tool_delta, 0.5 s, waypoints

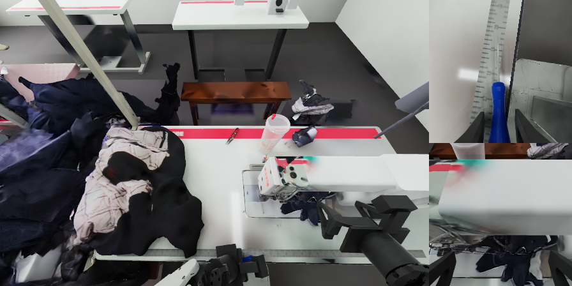R 299 405 61, 2 60 80, 100 0 -2, 89. L 79 607 -67, 55 83 8, 15 0 -99, 29. Camera 622, -1 86 51, 100 2 0

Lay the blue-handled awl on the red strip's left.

R499498500 L512501483501501500471
